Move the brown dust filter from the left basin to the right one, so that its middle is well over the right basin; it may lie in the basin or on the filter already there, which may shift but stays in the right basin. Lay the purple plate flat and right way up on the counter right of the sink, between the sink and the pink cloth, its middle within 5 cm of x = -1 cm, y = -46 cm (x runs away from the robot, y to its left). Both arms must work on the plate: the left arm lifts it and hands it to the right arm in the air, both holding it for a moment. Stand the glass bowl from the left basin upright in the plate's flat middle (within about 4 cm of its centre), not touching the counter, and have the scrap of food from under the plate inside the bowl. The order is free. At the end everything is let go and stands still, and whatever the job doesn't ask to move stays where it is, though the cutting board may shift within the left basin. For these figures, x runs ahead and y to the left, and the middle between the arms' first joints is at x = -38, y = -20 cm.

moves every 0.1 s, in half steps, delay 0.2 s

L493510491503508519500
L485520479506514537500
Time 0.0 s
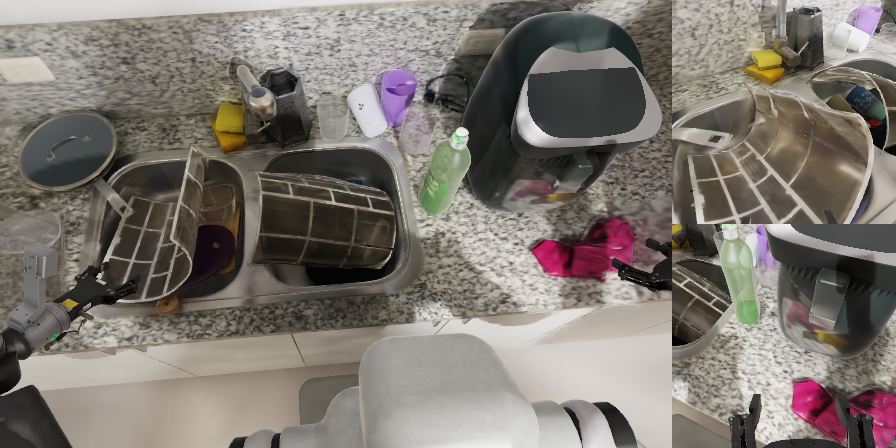C565 R628676319463558573588498547070e642687209 L389710319532558575592498462071e414691205

L481530469510520554491
L478534462510524564491e524484447
L476536460512524567489e527478442
L475542456508524568493
L478540460508524566491
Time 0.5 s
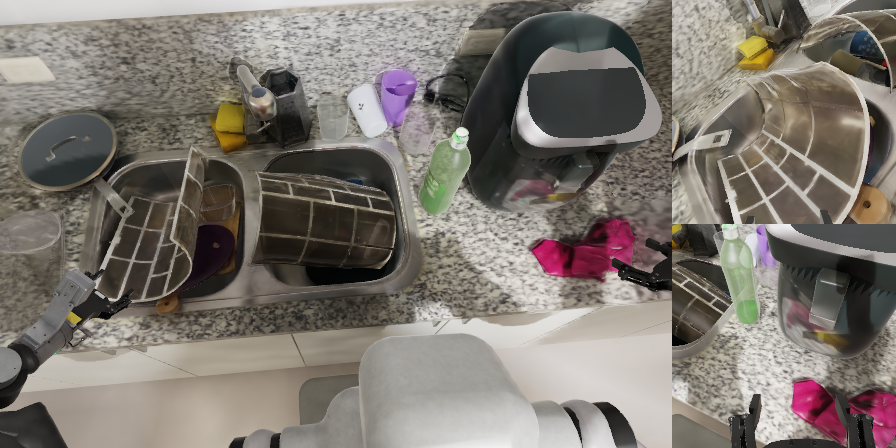C565 R628676319463558573588498547070e642687209 L384715313517563576575542449062e419691198

L481532467512524567494
L486528475512526567491
L491526480510526564494
L495518491512524565491
L496514497512524565494
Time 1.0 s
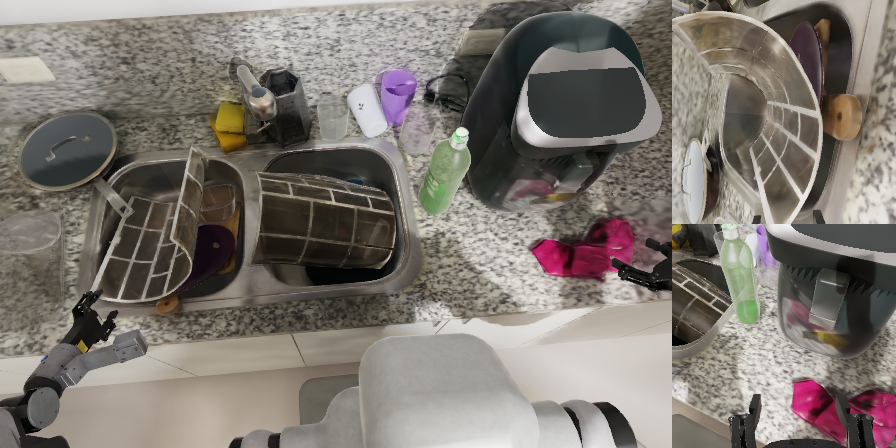C565 R628676319463558573588498547070e642687209 L377723305494559581520580443049e428693188

L500508502511524558493
L500506502510520550495
L500506502509514536495
L502504502506510525500
L500504500504506513500
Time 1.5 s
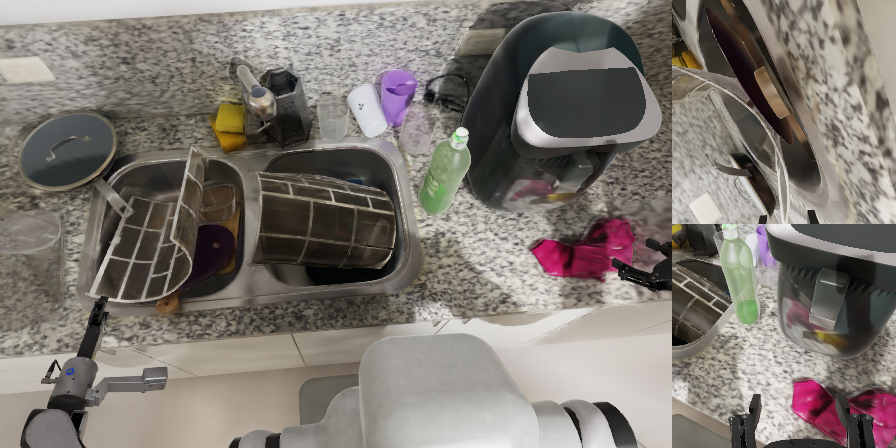C565 R628676319463558573588498547070e642687209 L375725305483545587466581452039e436701185

hold
hold
hold
hold
L496512524
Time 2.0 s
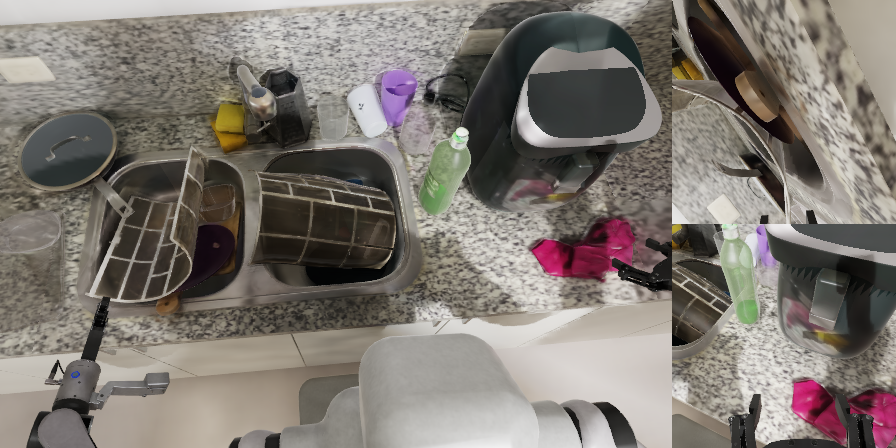C565 R628676319463558573588498547070e642687209 L375726305483541590455578456036e437703186

L493524547
L494522554500500500493
L493518545498500498493
L496510528500500500466
L498500512500500500470
L500500502500500500483
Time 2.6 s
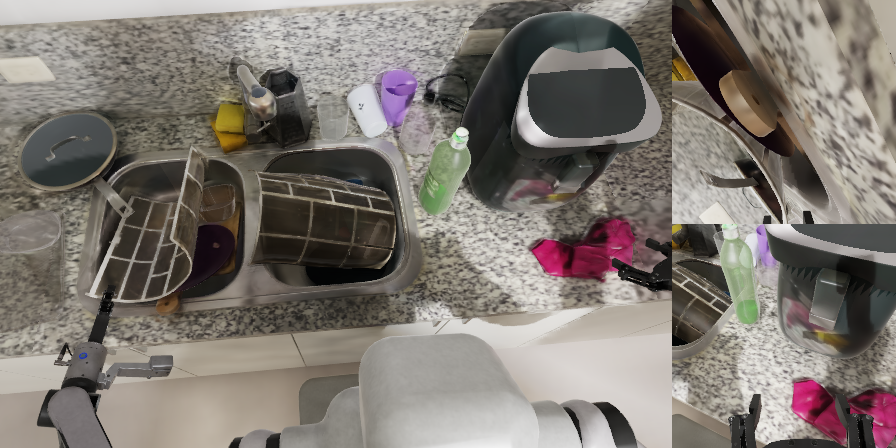C565 R628676319463558573588498547070e642687209 L374731314483541589456578455030e433704191

hold
hold
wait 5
L518482491504502488498
L537464482508502477498
L547456473508502473498
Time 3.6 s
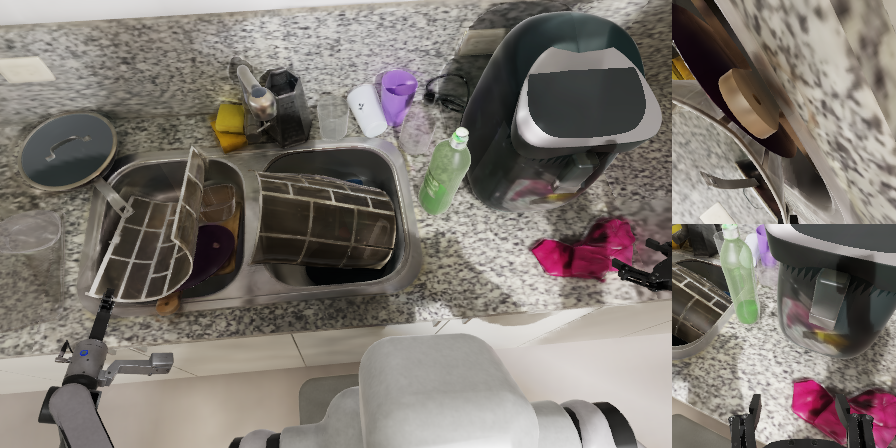C565 R628676319463558573588498547070e642687209 L375730315484541590457579456003e433704191

L549454471509504471498
L538462478508504477498
L527474482504502485498
L514488490501500492498
L505496495
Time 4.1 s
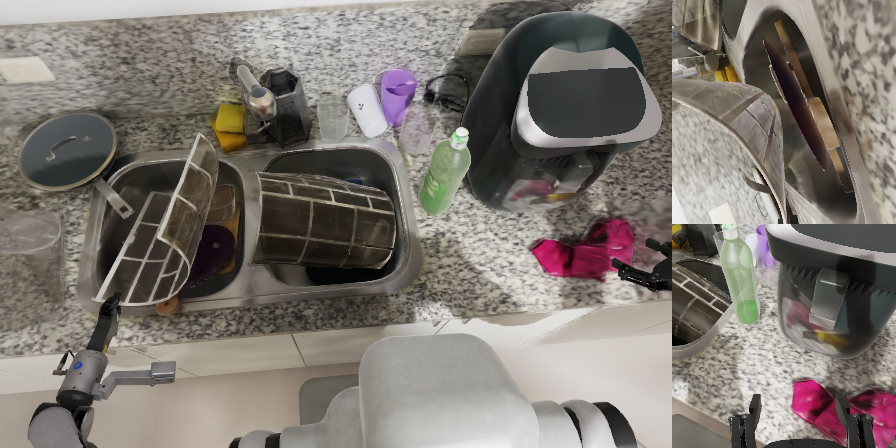C565 R628676319463558573588498547070e642687209 L384721310495537593474589463003e436703187

hold
hold
hold
hold
hold
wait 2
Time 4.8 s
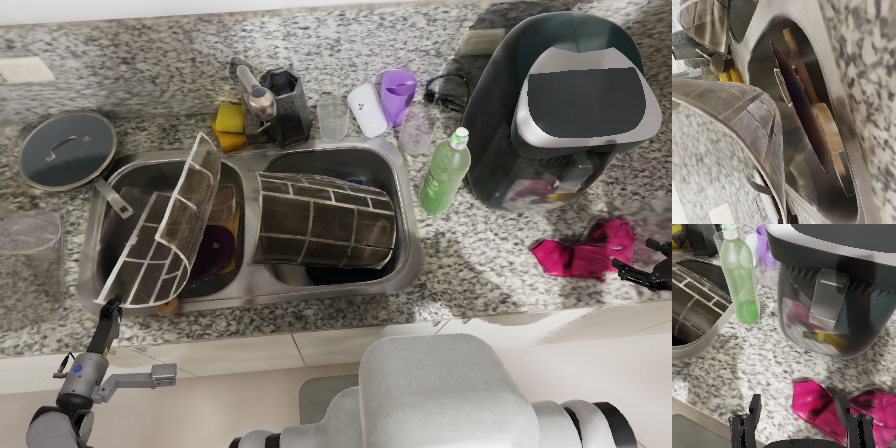C565 R628676319463558573588498547070e642687209 L386720309496537593477590463003e438702185

hold
L527480494508506489498
L555460486516514476498
L578444478521520467498
L591434474527522460498
L604438480521524457498
L611448487515526456498
L623468505501530456498
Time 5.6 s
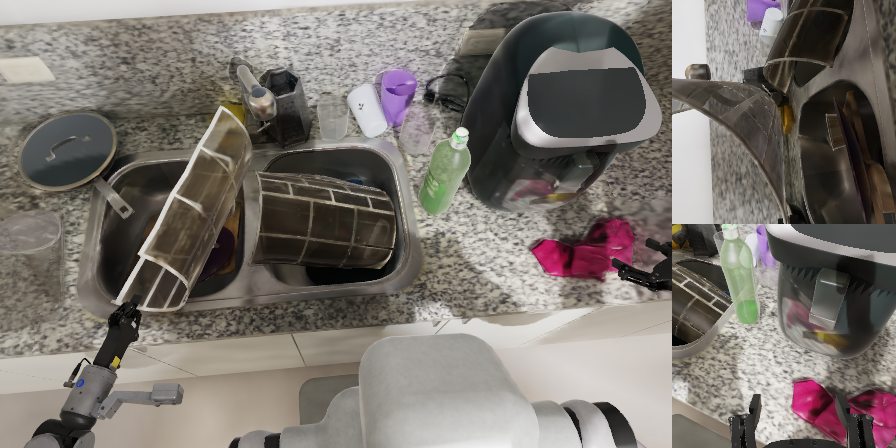C565 R628676319463558573588498547070e642687209 L404706305518517597500599483003e441699181

L629484518491532454498e463436490
L630504535480534458498
L627520542474534461498
L613524542467534464498
L599522540463532466498
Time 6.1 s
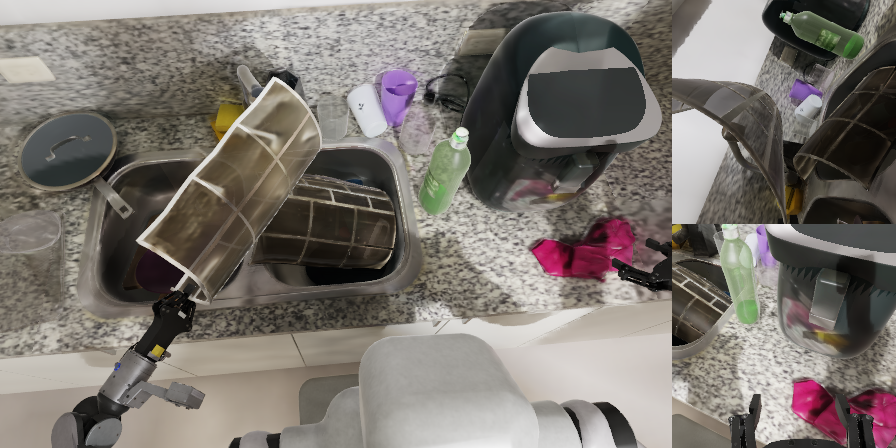C565 R628676319463558573588498547070e642687209 L435698309547506588536590475003e434686179

L576524534458528469498e433476564
L559526525456526471498e445490564
L531516523457522475498
L515518519455520479498
L505520517452518480498
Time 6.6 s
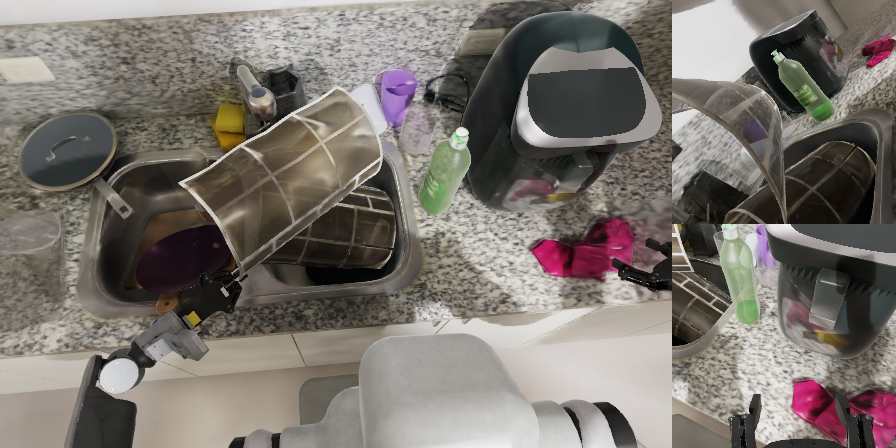C565 R628676319463558573588498547070e642687209 L454703318570516570550559437003e417677193

L504520515450518480498e465490567
L502520514450518480498e468490574
L501514518453518478498
L503524533449514490498
L505532545445512500498
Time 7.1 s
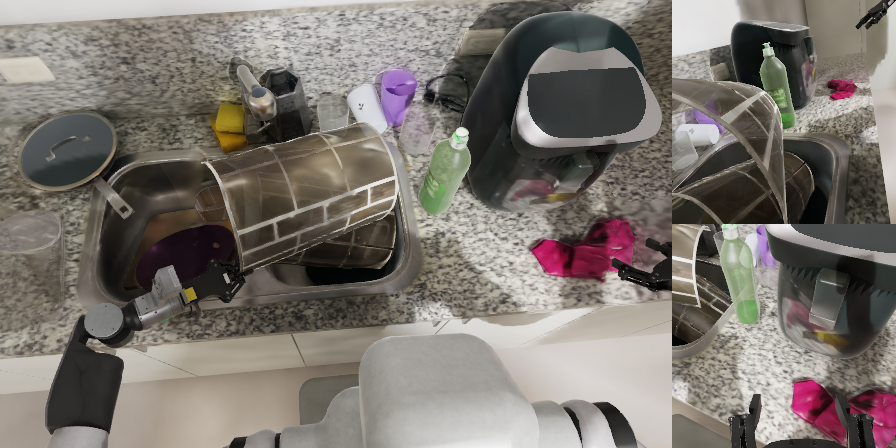C565 R628676319463558573588498547070e642687209 L456707320583526550546518413003e408673209

L510532554450510508498
L508538562455508517498
L499542546468508511498
L489548529481508503498
L482554513488504498498
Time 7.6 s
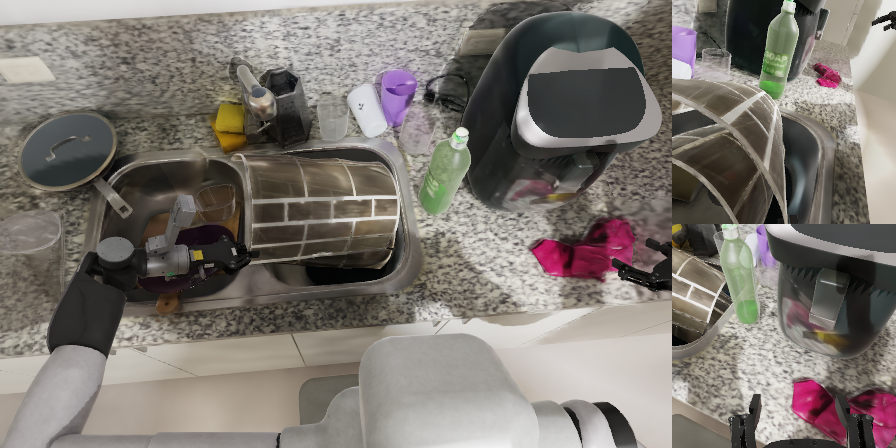C565 R628676319463558573588498547070e642687209 L457715333586544525539475411003e403662237

L483546505494504497498
L490528500e508490530
L498512500e503488517
hold
hold
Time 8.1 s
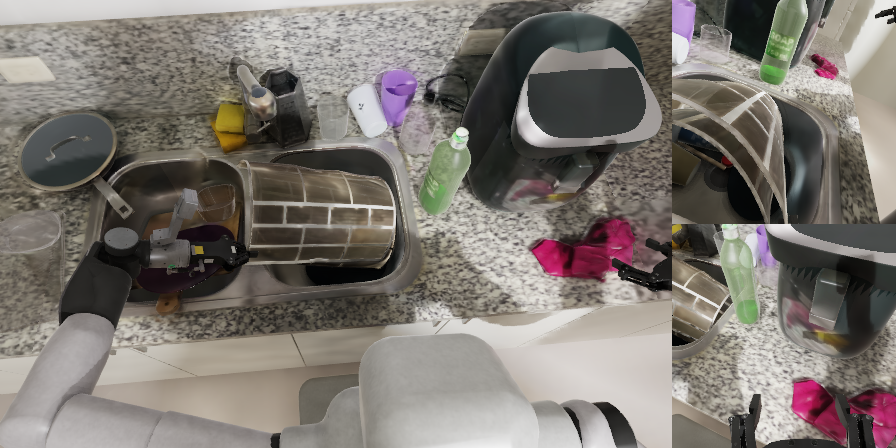C565 R628676319463558573588498547070e642687209 L455724335588544519535467412003e404660250

hold
hold
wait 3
L500500500500500500518
L500500500500500500518
L498500500500500500513
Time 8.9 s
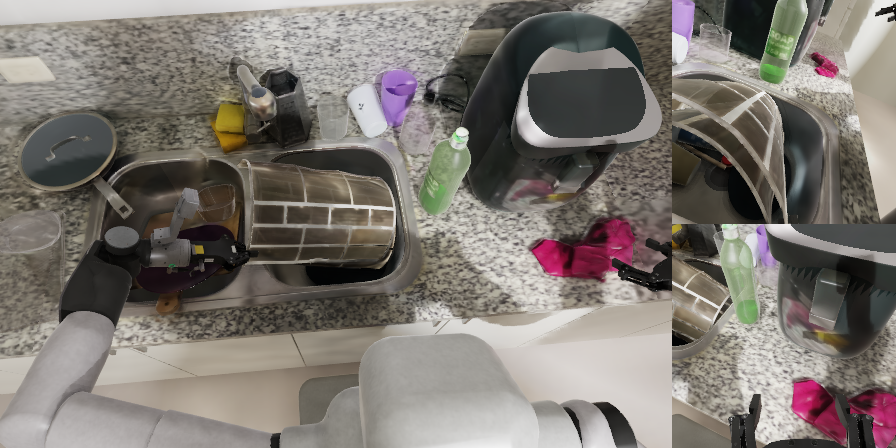C565 R628676319463558573588498547070e642687209 L455724336588544519535468412005e404659251

hold
hold
hold
hold
R465508507514486500500 L471486489502484502500
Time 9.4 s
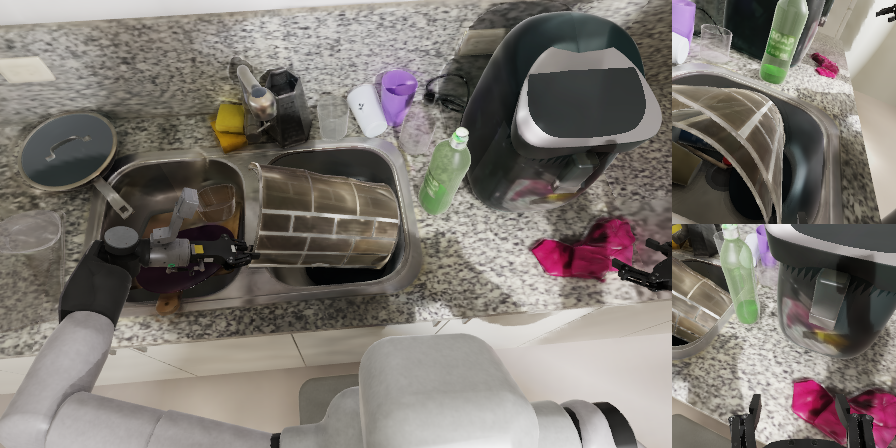C565 R628676319463558573588498547070e642687209 L454724336588544519535468412019e404659251

R429516511530472501500 L440470481504468503500
R397526514542460503494 L431468477529474519507
R378530517550454504495e453552476 L441474479551488538507
R368532518554452506493e464538484 L451474478558494545506
R368538516550450506495 L449484474555494549500
R368538516550450506494 L441504464546492556500
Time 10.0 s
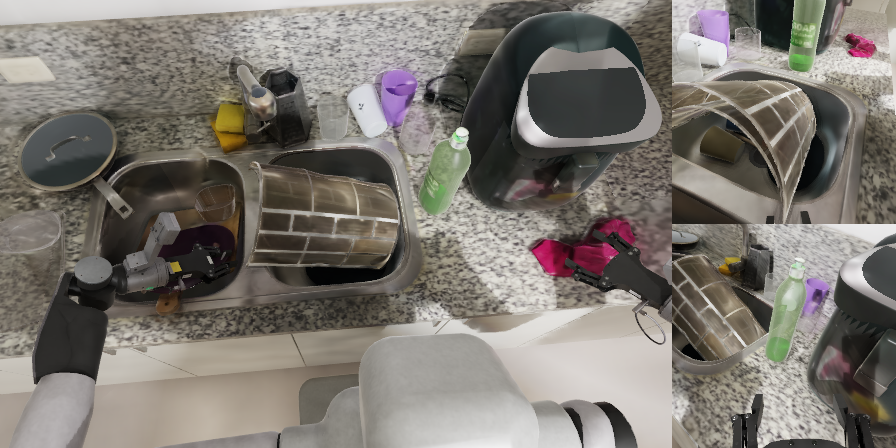C565 R606681323440532573569476568066e634699207 L440721330572554542552498414025e404668224

R368534518552450504500 L432520457539488563500
R368532518550448504494 L434532453528486557500
R366530517552448504495e545518616 L439536452520486552500
R382528518546454503495e535516623 L455530463512488538505
R395526514540458500500 L472522471508492526505
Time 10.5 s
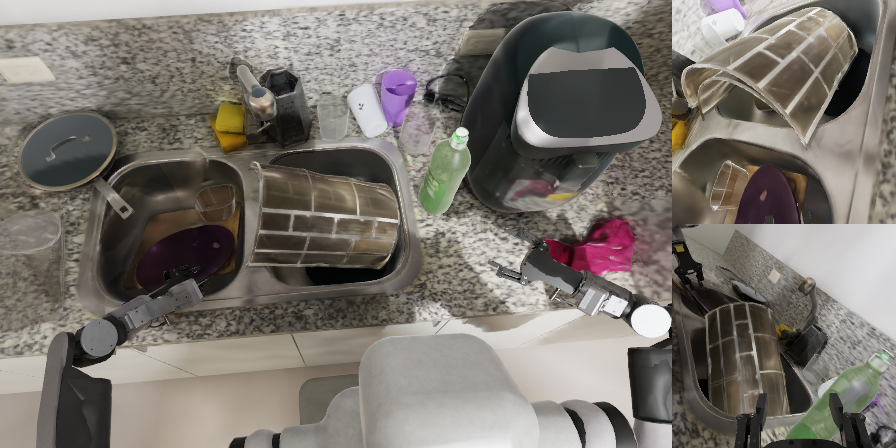C565 R576689326413503550540445573059e635707216 L425725322538564566544550426027e414681199

R423514514532468501500 L486510486504496513500
R446506512522478501500 L497504493
R474502508512490500500
R491498505
hold
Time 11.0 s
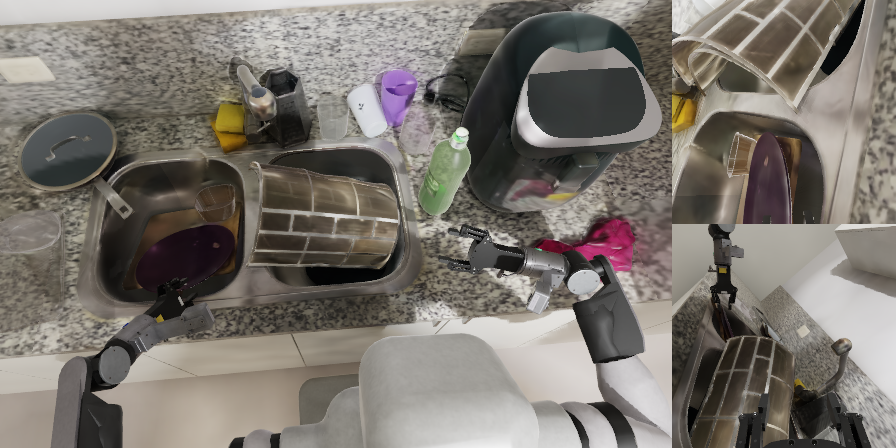C565 R552695329402490518519423561055e638712243 L418730317521566572536564432031e421682190

hold
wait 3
L505518519498500502500
L510538538
L514542541496502501495
L511536534494502499495
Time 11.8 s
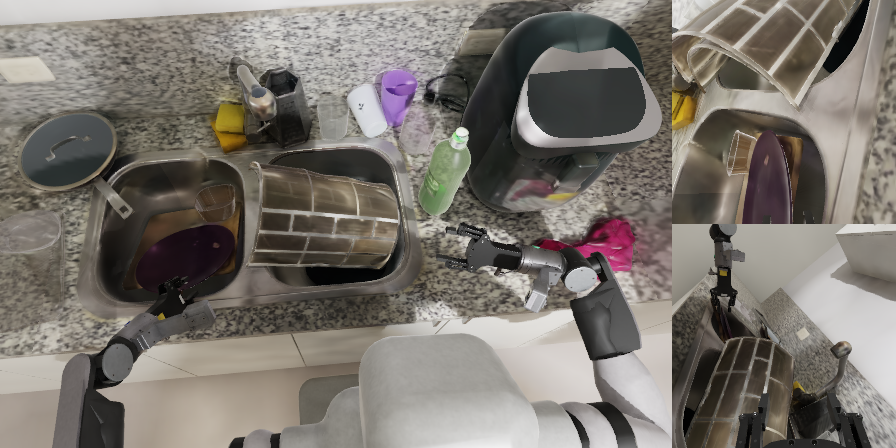C565 R551695330402490516518422559055e638713244 L418732319519566572537564432031e420682191

L507518521496502499470
L503506509498500502472
L500500502500500502485
hold
hold
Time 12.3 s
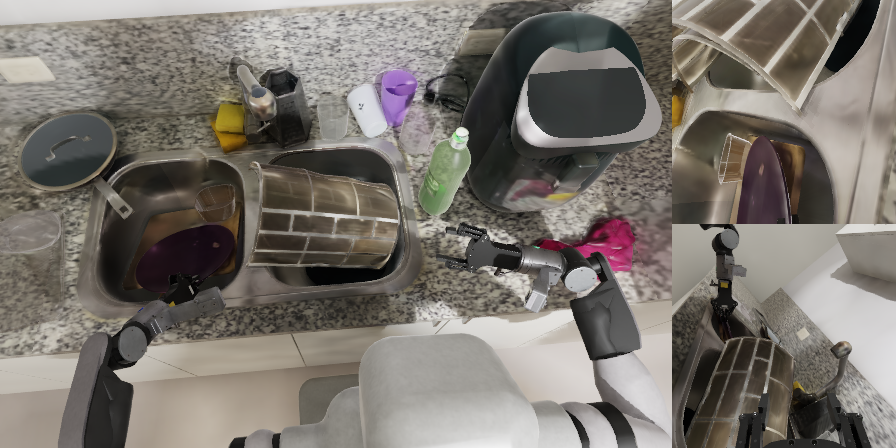C565 R551695330402490516518422559055e637713245 L419738325519568571537562430004e415681197

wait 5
R472498498505500493500 L499470492512500500496
R442494497512498486500 L499440484524502500496
R408482494521496481495 L502408474536504500496
R390478493528496478495 L509388467542508503496
R380472489530494476494 L538394463538520504496
R378472489530494476500 L564406466531532507496
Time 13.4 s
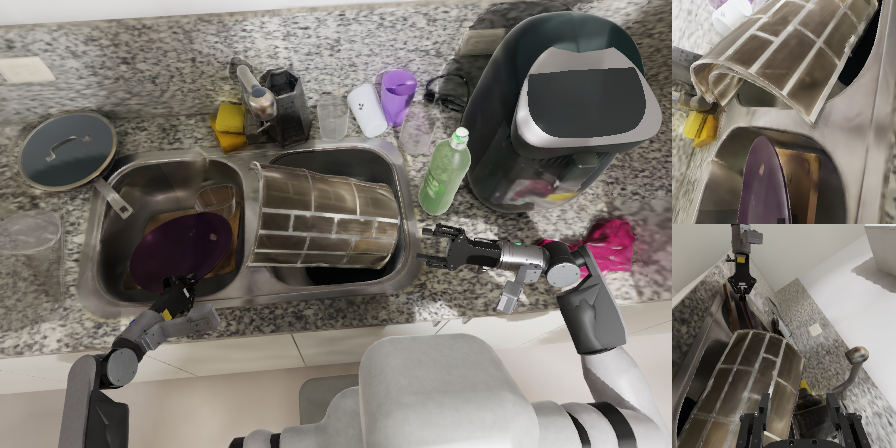C565 R538696330401502516507414551052e634716251 L421724321523554581533574442004e422684189

R378470489530494476500 L580416466525540508496
R378472489528494476500 L584422467523542508496
R379472487528492476500e417506606 L575432471519536507496
R379472487530492476500e408494607 L565440476517532507496
R392470489525494480495 L547456483513524506496
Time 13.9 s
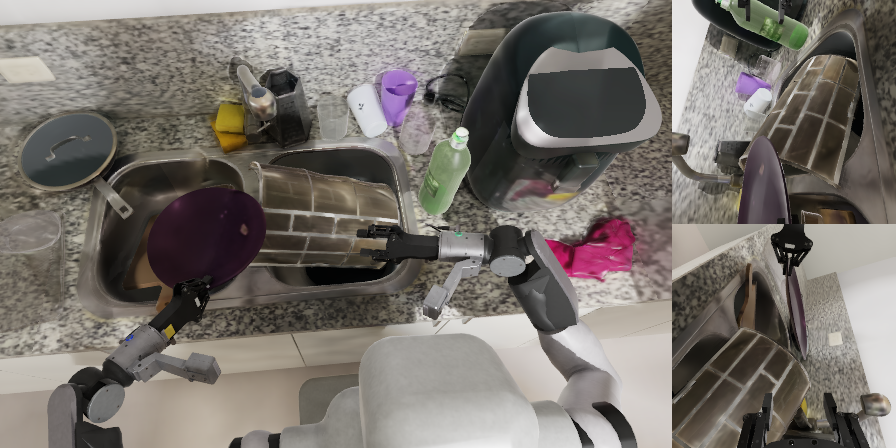C565 R510693329403521516485406531048e623720270 L438703313546536582513588454004e429686183

R408476490521494481495 L534470489509516506496
R433482491516496486500 L519482495506508503496
R452486495511498492500 L508490499
R476492496507498497500e492480525 L502496500
R492496497e506486513 L502496500
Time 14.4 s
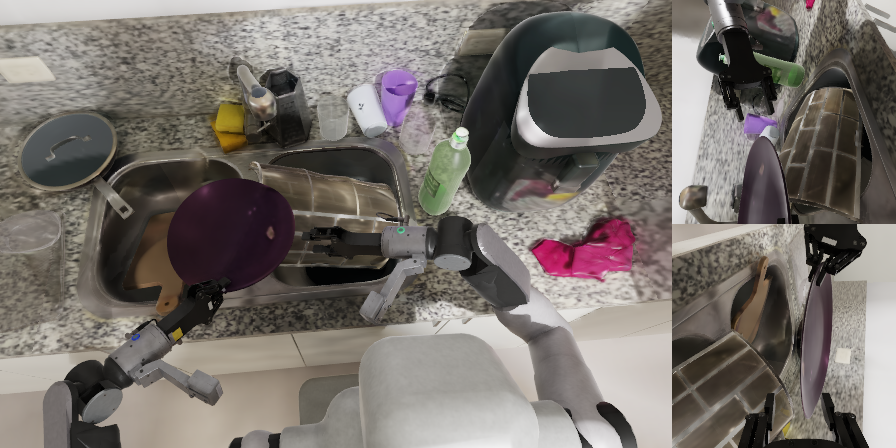C565 R485689327409536518465407510044e603717292 L449694309559531575501592462004e428686183

L500496500
hold
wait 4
R481508505500500500494
R460516508500500502494
R450520506499500504491
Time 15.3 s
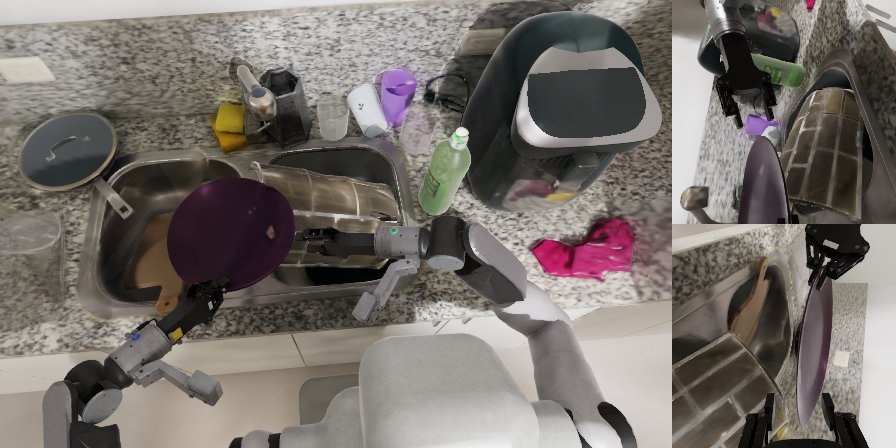C565 R483689327409537518464407508043e602715295 L449693309559530575501593462004e428686183

R449520504500500502493
R457518501498500502493
R465512503
R482506501500500500468
R492500499500498500469
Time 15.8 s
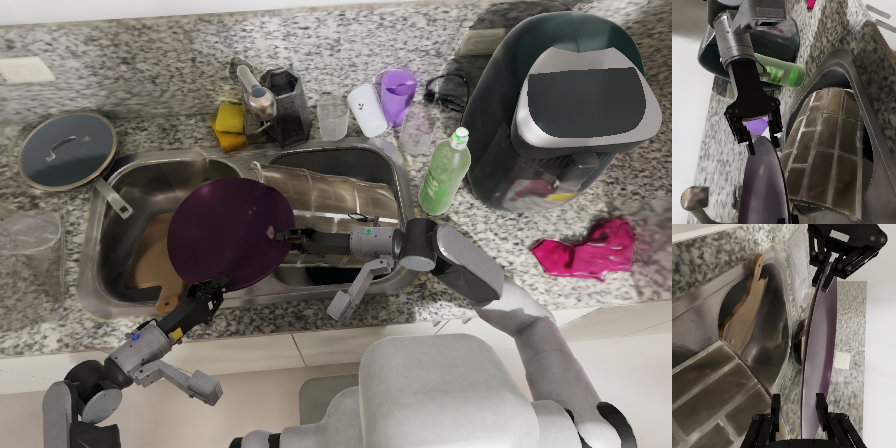C565 R472694330408535519466406509032e596716296 L449693309559530575501593462004e428686183

R498498498502500500481
hold
R500504500
R500504500
R500504500
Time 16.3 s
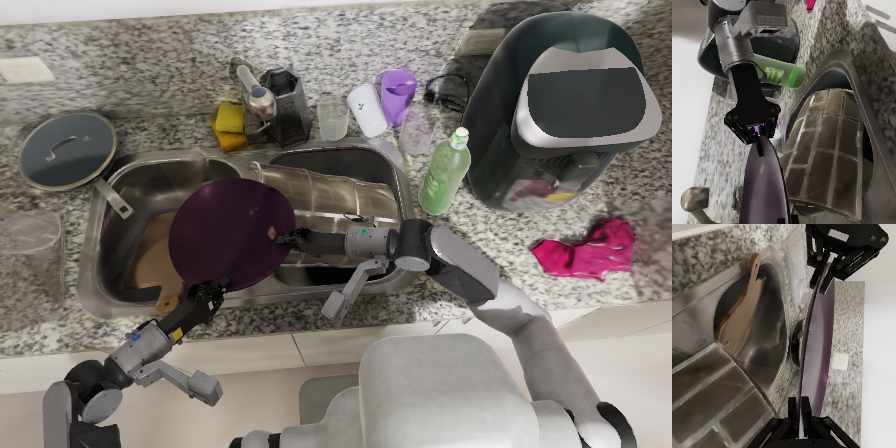C565 R470693330408534519467406508003e594716296 L449693309559530575501593462004e428686183

R500504500
R500504500
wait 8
L500500500500500500526
L500500500500500500526
L502500500500500500520
R500490500 L504502501498500500505
R500490500 L504502499
R500492500 L502504498
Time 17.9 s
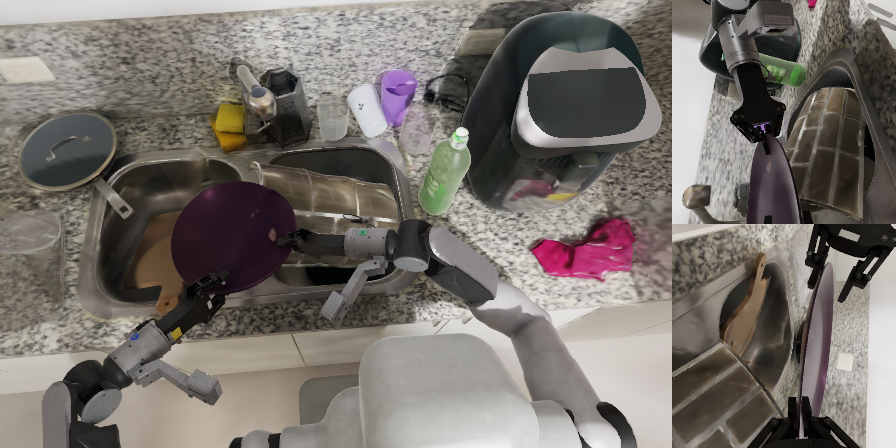C565 R470695330409536519465407508003e594716296 L449693309559530575501593462029e428686183

R500494500
hold
R535506495499498504498 L479494477498498498500
R570514491 L458486455
R607532490501500504498 L443510499494478485500
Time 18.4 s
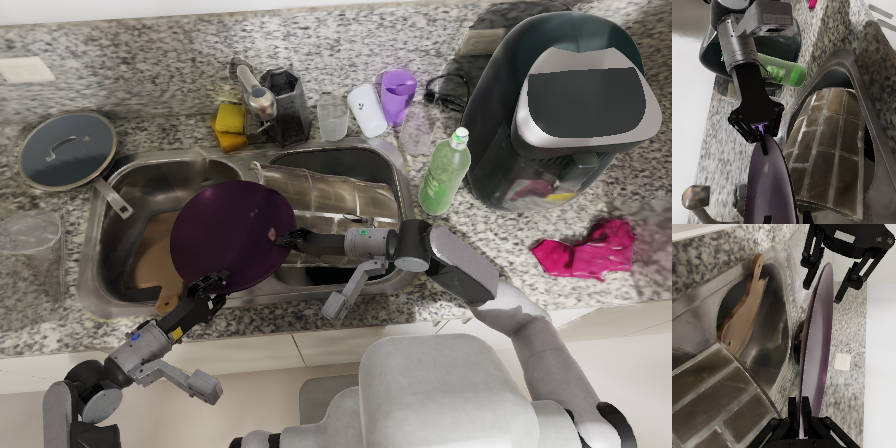C565 R470694329408535519466406508003e594716296 L449693309559530575501593462030e428686183

R626534485503498507498 L446536548490462472500
R636544485501500504498 L459548568489460466500
R636544485501500504498e616486391 L462548573489460464500
R638546485e607470385 L466550574487460464500
R637546489498502502498 L466550574487460466500
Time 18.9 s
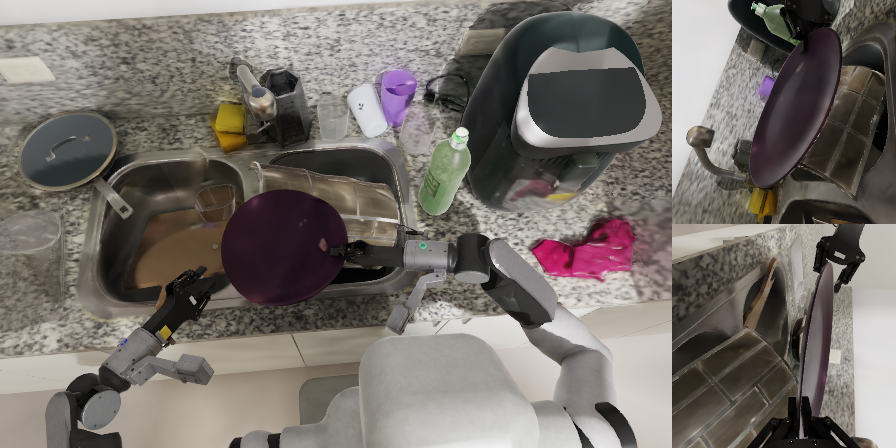C565 R496698326405528517473404505003e620717280 L437697313546526585525588459030e431687181

R637546493498504500498 L469548570487462468500e478528535
R636552495497506495498 L471546566487464466500e475530541
R638552497495510493498 L475540555483464465505
R638554499493510493498 L477542545479466468505
R637554503493512493498e505480414 L481534529477470468500
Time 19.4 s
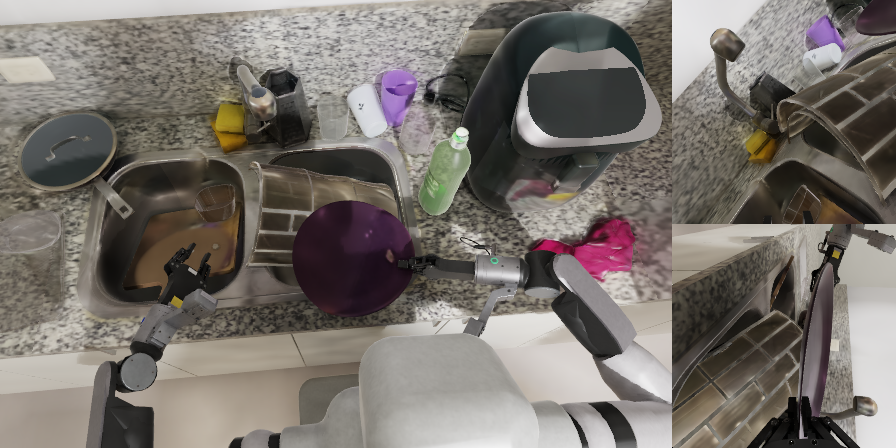C565 R530706323404524517476403502003e644704252 L427710331520526594566568467030e426692189

R637550507493514493498e494496422 L483532520473472467500
R635548507495518495498 L484528514470472469500
R635550505494522497498 L484526510470472469500
R634554501494534497498 L484524510472472469500
R630558498496542497498e455516410 L480524511472472469500
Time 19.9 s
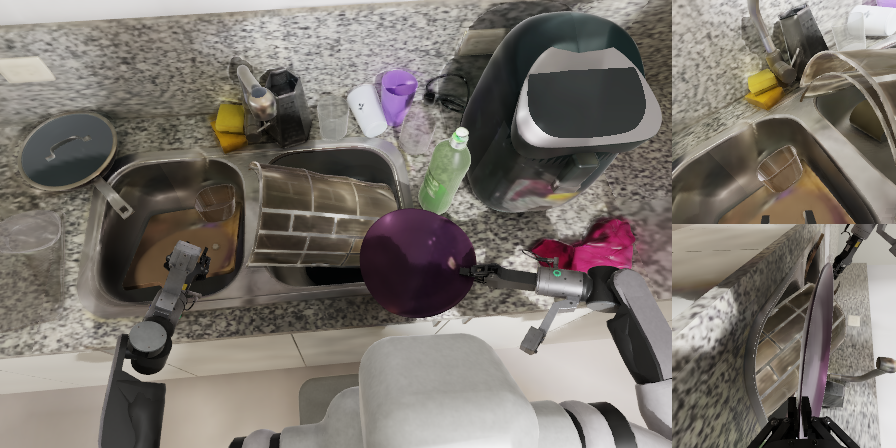C565 R567718323409530527471405508003e645699230 L420723338502550587592533479034e420696200

R614558494496542499498e452512418 L480524511470472469500
R603556490496540499498 L478524511470472469500
R576542492498530500498 L482518513476476474500
R554528494498522500498e479496464 L484514514481478477500e489510559
R525514496500512500498e503478480 L490508513487482482500e480484537
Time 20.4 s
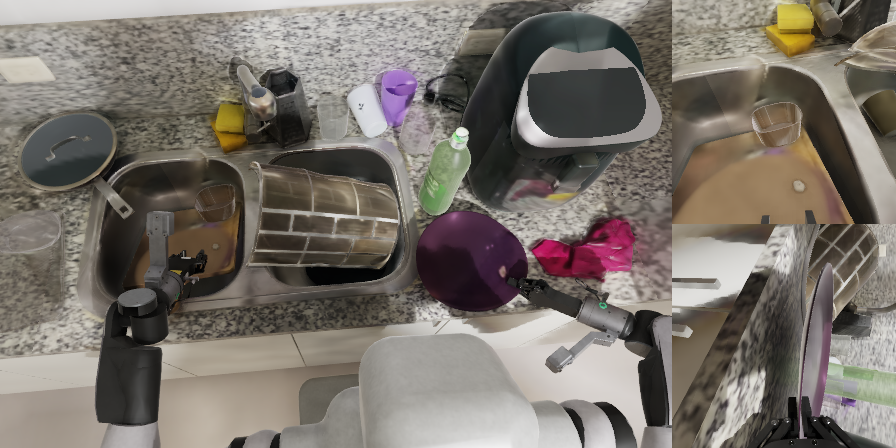C565 R594730323421533552472406518003e635704212 L416731338499571570600503498034e417703213

R509508495 L485508504487488490500
R501504496 L491504503493496495500
Re508490499 L495500503e493490503
Re506490499
R498504498
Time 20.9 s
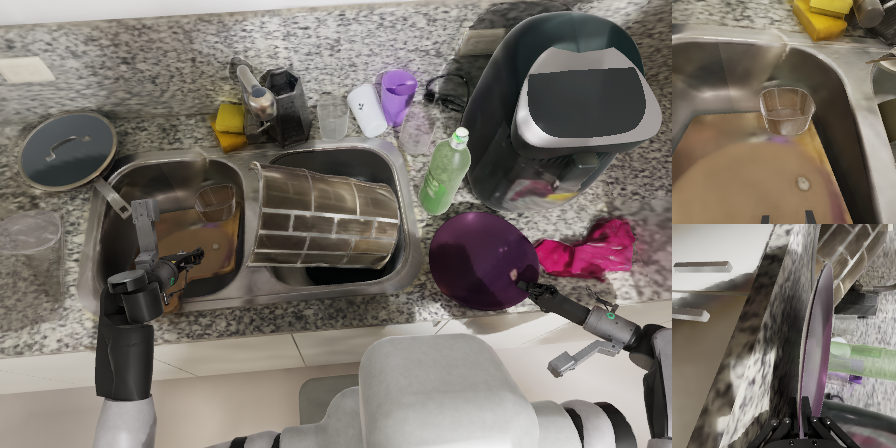C565 R601733323427533560474406521003e633702208 L413734340501579561599489512034e415703223

hold
hold
hold
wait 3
R498510502498500498498 L512524514497494506500
R493522505496500497498 L524548528494488509500
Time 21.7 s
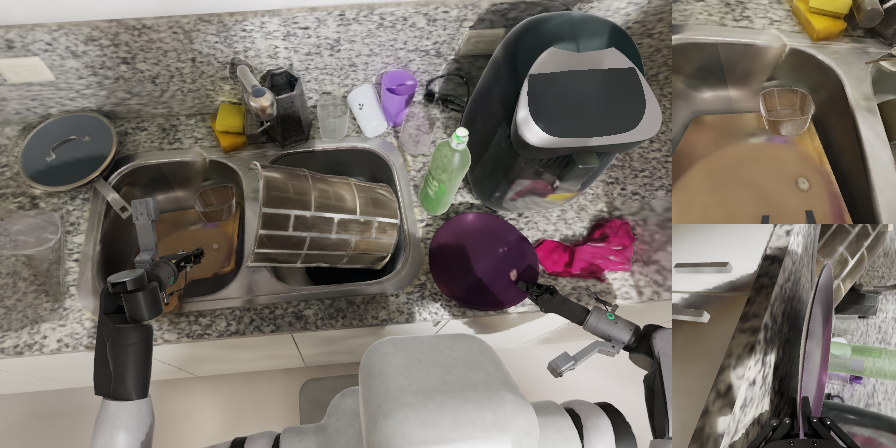C565 R601734322427533560474406521003e634701208 L413734340501579561599490511034e414702223

R493520505494500497514e525470508 L544560539493486507500e500510549
R497514504497500495506e533456507 L544560545493486509500e499504559
R497512495491498491510 L529548533492490511500
R499506496488498486505 L530534529497494506500
R500502498478498472505e546418517 L520516517e495492521
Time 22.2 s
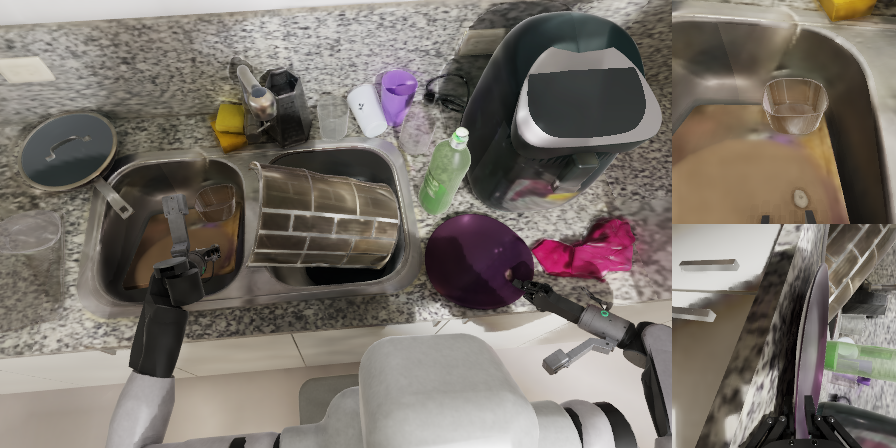C565 R600737324428537559472407524010e638695209 L418747347487583555597500524034e415705232

R500504498469500463500e552408530 L509504507e481472507
R507506481473496467500 L496494501
R521500471481496477500 L500496502
R543480468487506492500
R554460468489514506500e478500460 L502498502e485478504
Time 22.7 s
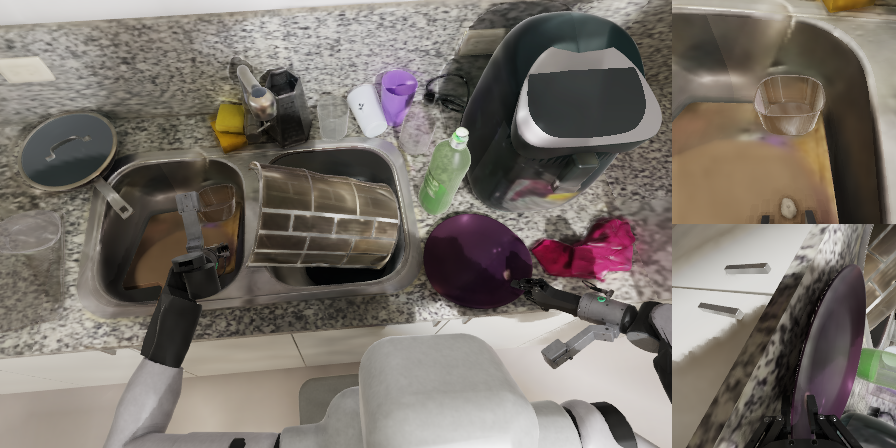C565 R601737322440563549452422541015e646680212 L421751349484583554597501526034e415704237

R565436474485528518509e475492456 Le483474503
R565412488483538528509
R561422487482536524511
R555438484483530520506e482480473
R540454488488522514506e483510479
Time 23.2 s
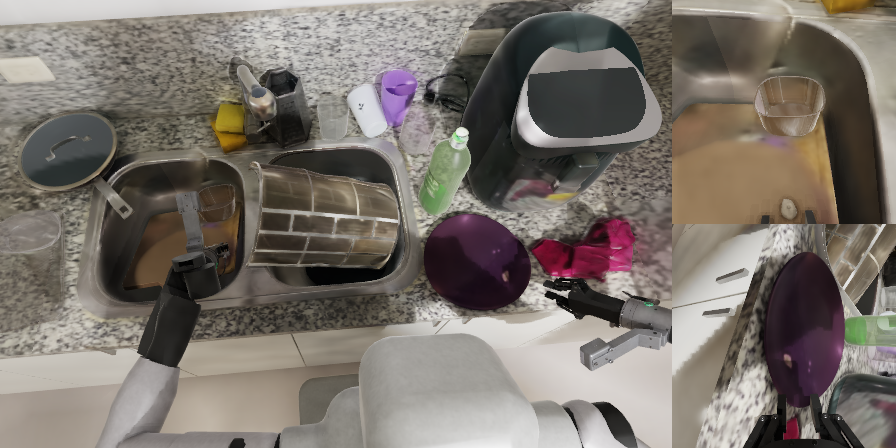C565 R613721317440561552474423559023e643674205 L421750350484583554597502526034e413702237

R531462497494518509500 Le490480502
R516480499497510506500 Le490482502
R509496497e496508497 L496498499
R505502497e498512500
hold
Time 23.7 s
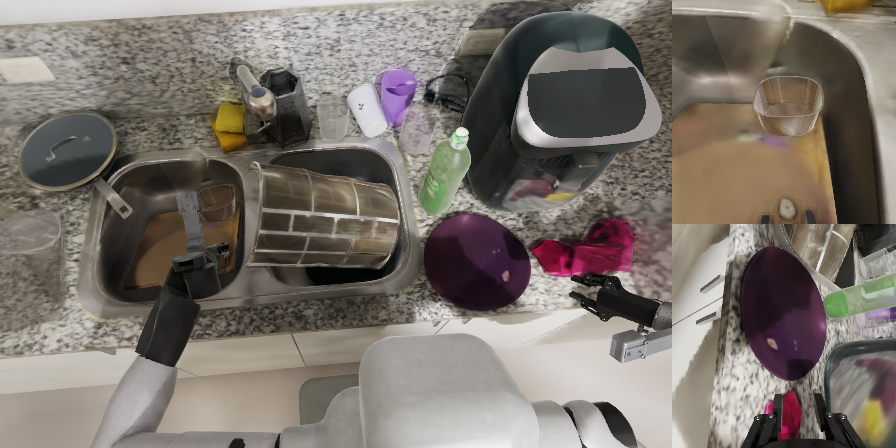C565 R620712315442559556492427568029e640672201 L421750350484583554597501526034e412700237

hold
hold
hold
hold
hold
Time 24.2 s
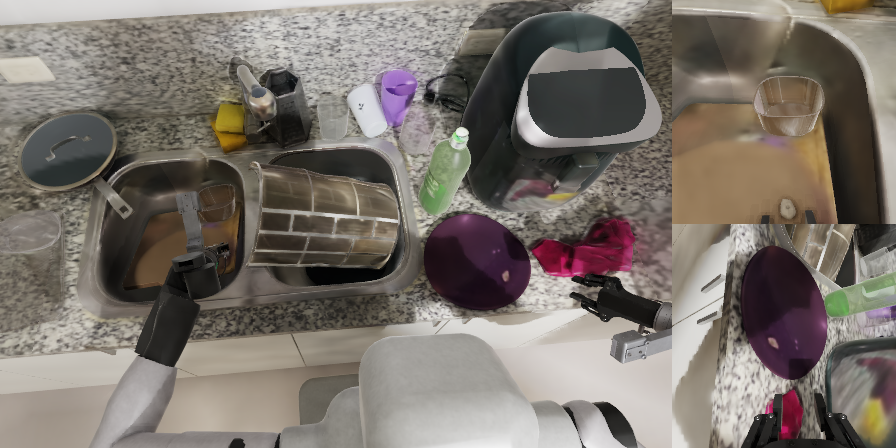C565 R620712314442559556492427568029e640673201 L421750350484583554597501526034e412699237

hold
L499504504
L499506508
L498508510
L499506506
L499508506498500498496
L499510508
L498510510e498496510
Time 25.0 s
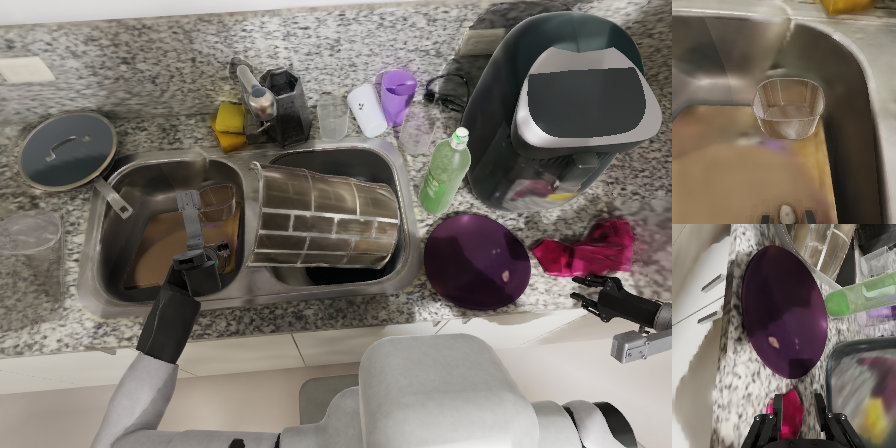C565 R620712314442559556492427568029e640673201 L421751351485583554597501526034e412700238

L499506506e497492508
L495506505
L497508508
L499510508
L502512502500500500495
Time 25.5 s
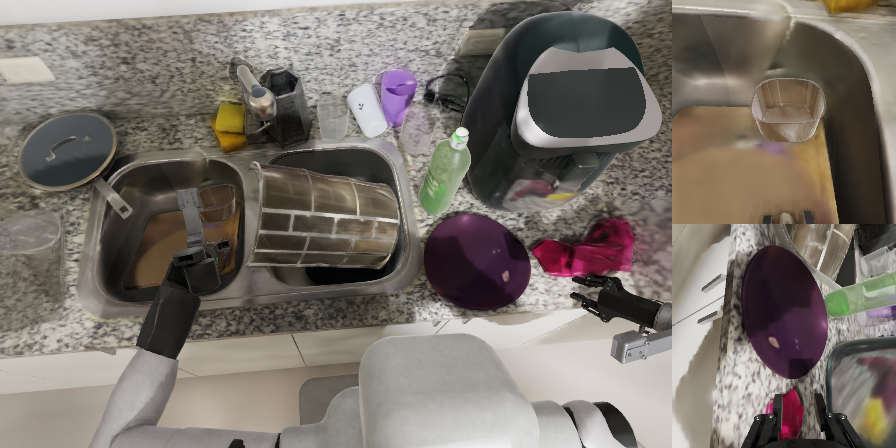C565 R620712314442559556492427568029e640673201 L421753353485583554597501526031e412700240

L500514498500500500495
L501512496
L501512494
L501516492
L500500500500500500500
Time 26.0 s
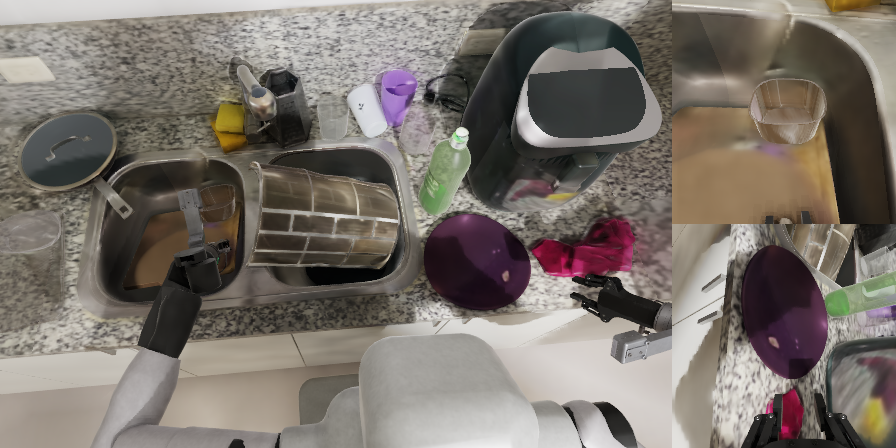C565 R620712314442559556492427568029e640673201 L421754354485583554597500526026e412701240

hold
hold
hold
L498504500500500500474
L498504498500500500474
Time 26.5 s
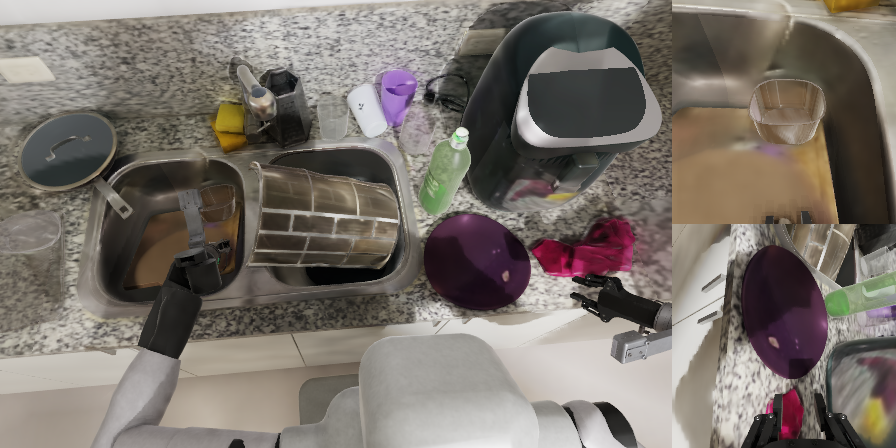C565 R620712314442559556492427568029e640673201 L421754354485582555597500526026e412701240

L500504498500500500486
L500504498500500500488
L500502498500500500488
L500502498500500500488
L497482520496502499490
L494460540492502499490
L487454581494502497490
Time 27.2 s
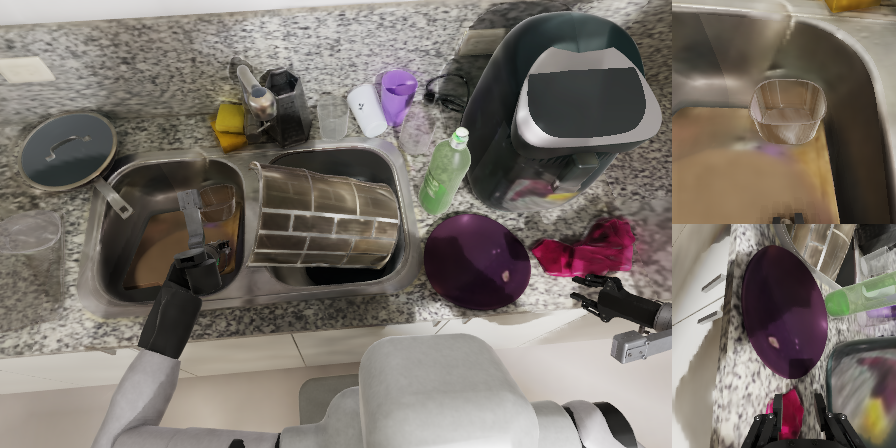C565 R620712314442559556492427568029e640673201 L421755354485583554597500526013e413701242

L483462607496502497490
L483492619e531482612
L485514621e534470609
L478530612
L483532609
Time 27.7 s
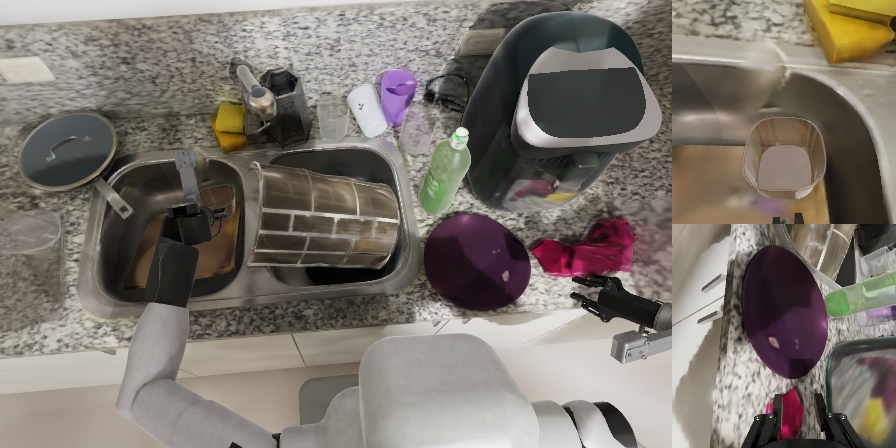C565 R620712314442559556492427568029e640673201 L417751375487586550597500524013e419700263

L487542581
L491550555
L491560533
L494562525
L495552517
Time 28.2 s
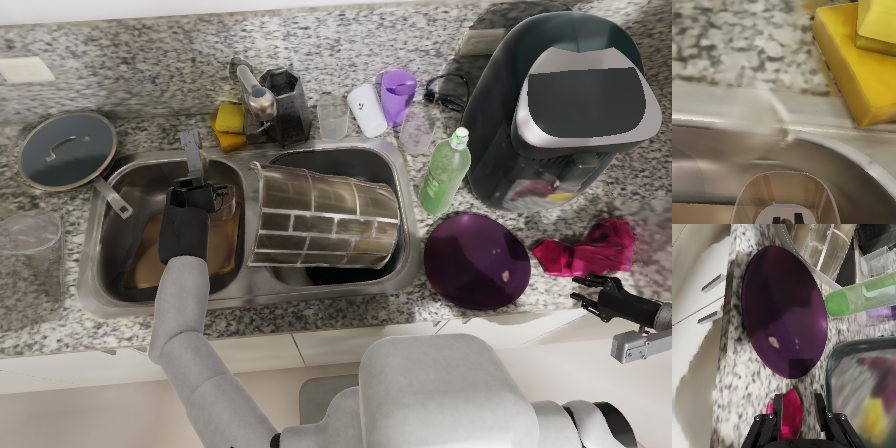C565 R620712314442559556492427568029e640673201 L413762396488586550597500524013e431695283

L498538514
L499516508
L501502504
L501496504
L501496504
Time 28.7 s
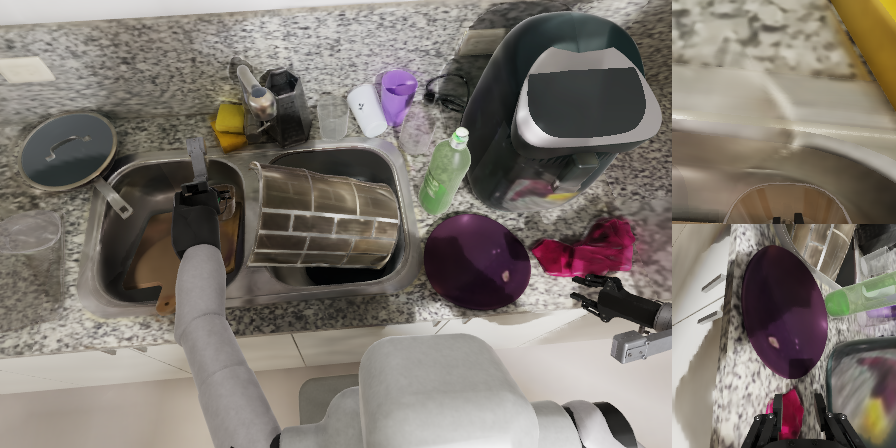C565 R620712314442559556492427568029e640673201 L412773399487586550597500524013e440693291

L501498504
L501498504
hold
hold
hold
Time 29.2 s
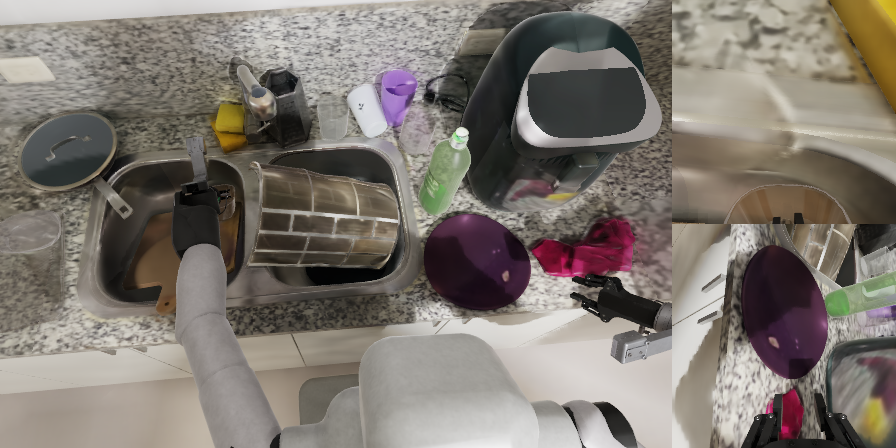C565 R620712314442559556492427568029e640673201 L412773399487586550597500524013e440693291

hold
hold
hold
L500500500500500500514
L500500500500500500510
L500500500500500500507
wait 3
L494468497500500500505
